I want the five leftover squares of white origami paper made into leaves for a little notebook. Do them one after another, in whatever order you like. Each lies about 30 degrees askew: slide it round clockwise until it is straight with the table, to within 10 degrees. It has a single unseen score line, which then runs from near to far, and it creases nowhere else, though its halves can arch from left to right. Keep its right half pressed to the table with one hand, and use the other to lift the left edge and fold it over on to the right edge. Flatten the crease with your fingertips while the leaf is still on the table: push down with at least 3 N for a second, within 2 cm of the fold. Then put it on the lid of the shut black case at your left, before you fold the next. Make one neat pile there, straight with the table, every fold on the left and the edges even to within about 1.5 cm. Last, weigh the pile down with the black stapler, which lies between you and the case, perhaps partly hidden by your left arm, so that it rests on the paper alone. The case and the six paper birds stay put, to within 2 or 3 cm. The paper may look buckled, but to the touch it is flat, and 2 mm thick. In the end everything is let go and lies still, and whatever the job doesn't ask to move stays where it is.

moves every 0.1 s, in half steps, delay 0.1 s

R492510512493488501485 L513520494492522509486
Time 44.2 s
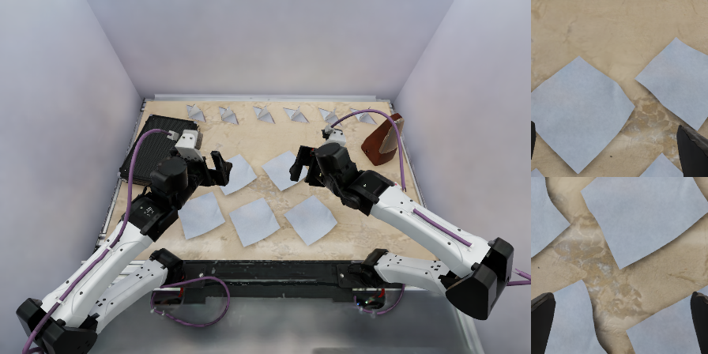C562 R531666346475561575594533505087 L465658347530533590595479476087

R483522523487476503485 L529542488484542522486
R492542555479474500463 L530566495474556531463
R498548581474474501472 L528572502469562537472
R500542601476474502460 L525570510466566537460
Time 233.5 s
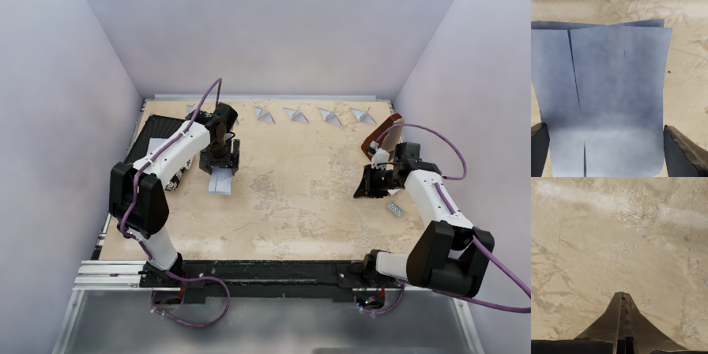C562 R576694339461585534592538509000 L461689355496598519600505498069

L355480556505514493500
L357482560505514493500
L359486566505512493500
L362496569505510493500
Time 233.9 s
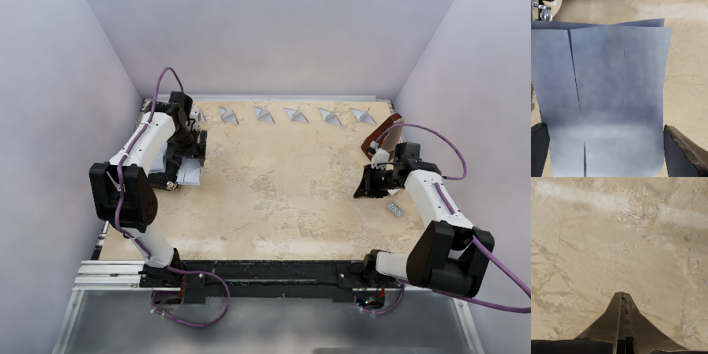C562 R576694339461585534592538509000 L435688363496598519600504500069

L365500564503508495500
L381496558503508495500
L398492556506506495500
L422488551509506495500
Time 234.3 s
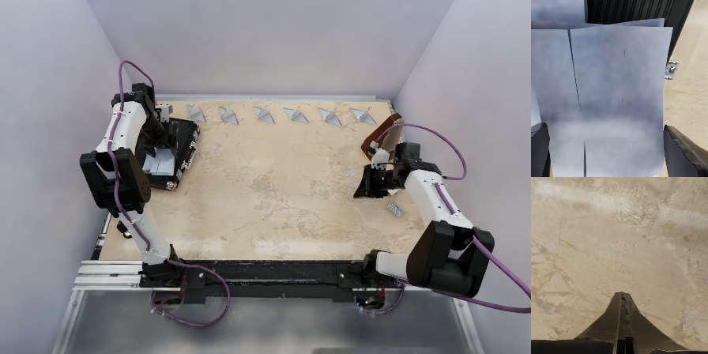C562 R576694339461585534592538509000 L411690373496598518600504502069

L441488548512504495500
L474496531509506495500
L497502518506506495500
L512506511505506493500
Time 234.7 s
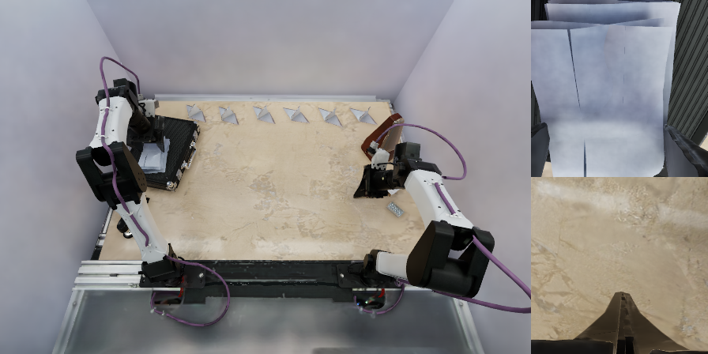C562 R576694339461585534592538509000 L400690378495598520600504503069

L512508511505504493500
L512512511505504493500
L512514511506504495500
L510514512506504495500
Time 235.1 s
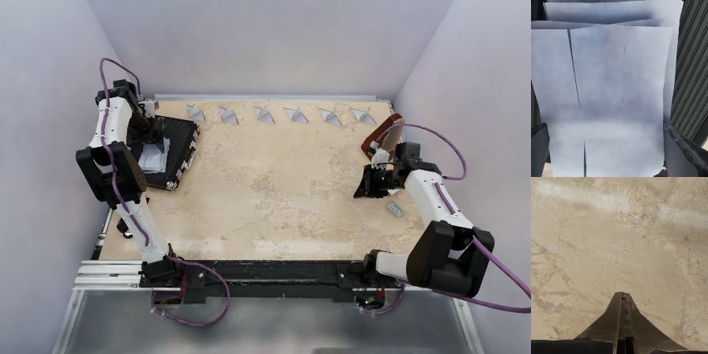C562 R576694339461585534592538509000 L400691378496598519600504502069

L509514511506504495500
L509506513506504495500
L510502515507502496500
L510498515507502496500
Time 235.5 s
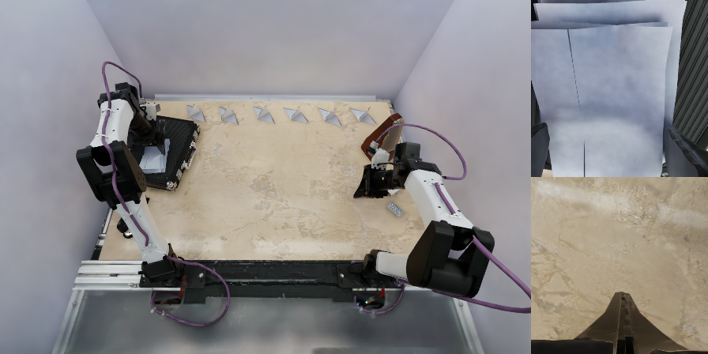C562 R576694339461585534592538509000 L400694377496598518600503502069

L510500515507502496500
L509500513506502495500
L509500513506502495500
L510498512506502495500
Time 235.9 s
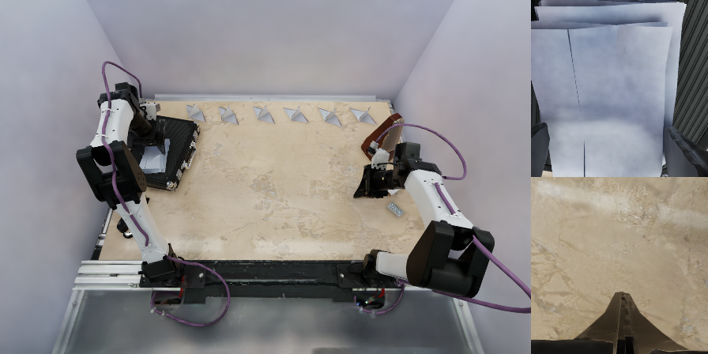C562 R576694339461585534592538509000 L400694377496598519600503502069

L508500509505502496500
L505500506
L504500502
hold
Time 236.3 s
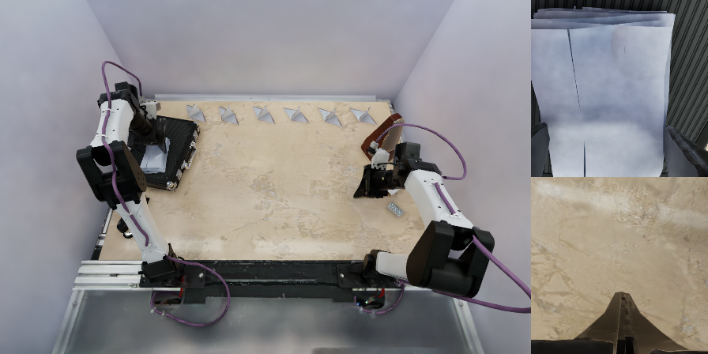C562 R576694339461585534592538509000 L401694379498598521600501501069

hold
hold
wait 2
L502498493497500500518
L504498489494500500518
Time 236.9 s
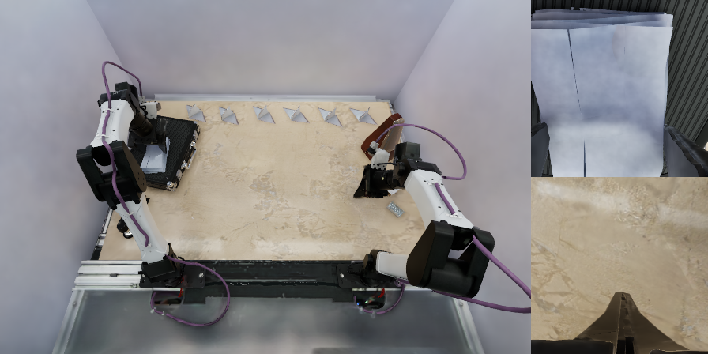C562 R576694339461585534592538509000 L401694379499598521600501501070

L504488483493500498515
L506476479490500498500
L501450507504506502500
L493426541520510504500
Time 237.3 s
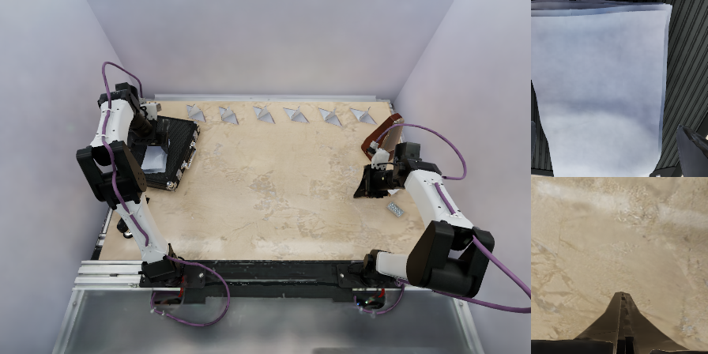C562 R576694339461585534592538509000 L402693377499598519600500501086

L486436502524516503500
L481460445520520499500
L477482375515522495500
L464466354521522497500
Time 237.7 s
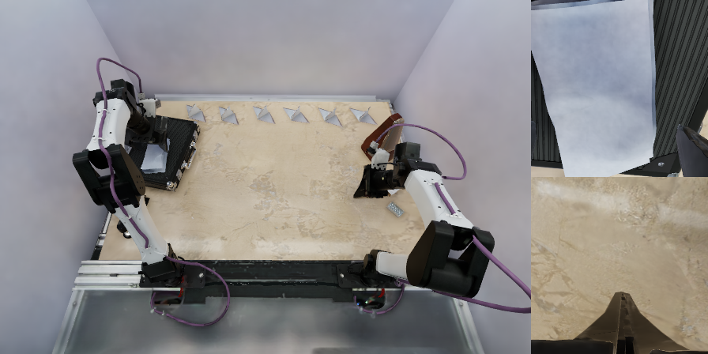C562 R576694339461585534592538509000 L402690374502597523600499493086

L453452363534522500500
L457456373538526501500
L462470380534526502500
L466482381530524501500
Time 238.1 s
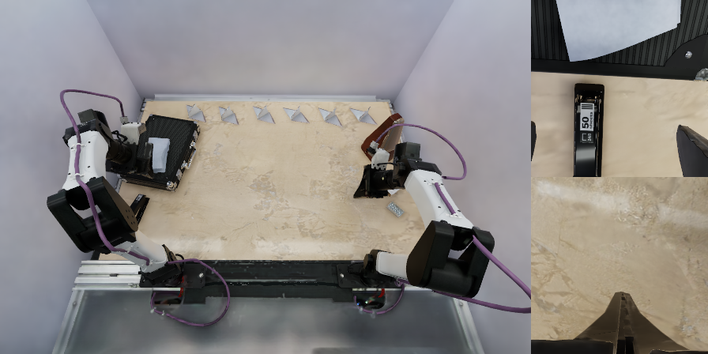C562 R576694339461585534592538509000 L396686348507595532599497487086

L469486400524518500500
L472486413523516502500
L482488436518512500500
L490492445511508498500
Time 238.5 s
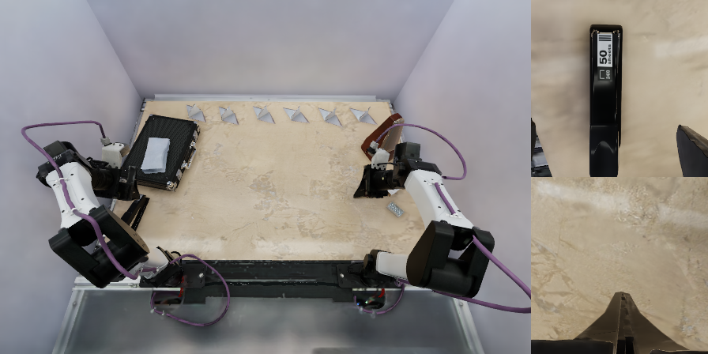C562 R576694339461585534592538509000 L389685331507591542599501483086

L501492467507506496500
L507492483505504496500
L513494491503504495500
L513492494503502495500
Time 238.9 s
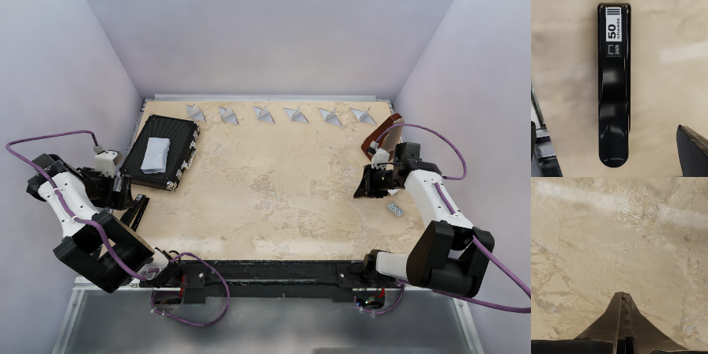C562 R576694339461585534592538509000 L387685327507589545598502481086

L512494492
L512492492
L509494492
L506496495
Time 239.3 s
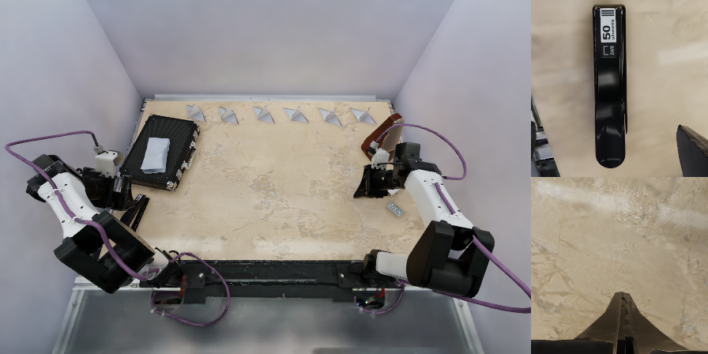C562 R576694339461585534592538509000 L388685327509589545598501480086

L503498497
hold
hold
hold
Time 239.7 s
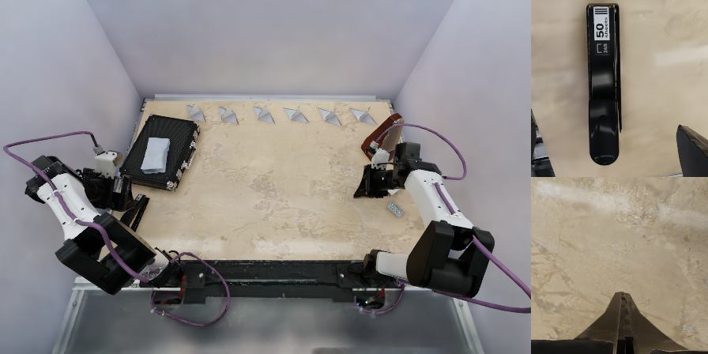C562 R576694339461585534592538509000 L389684326510588546598499480086

hold
L487516500494498508496
L475530498488494513500
L472556501481494514487
L467574505476496518490
